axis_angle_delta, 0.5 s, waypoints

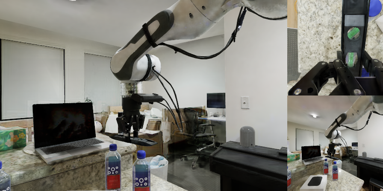R 545 -42 205, -1 0 -100, -8 100 0, 40. Camera 23 399 365, 72 -70 1, -70 -72 -1

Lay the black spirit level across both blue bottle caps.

position: -1.1 3.6 0.5; rotation: 0.00 0.01 1.00 1.6; gripper: 0.0
